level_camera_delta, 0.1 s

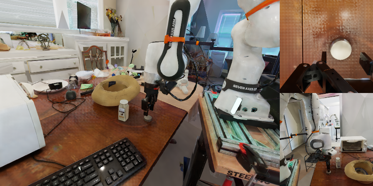R 76 374 607, 0 100 1, -50 1 -87, 61. Camera 421, 3 41 91, 100 -8 0

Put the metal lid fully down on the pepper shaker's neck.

R497501500500500500501
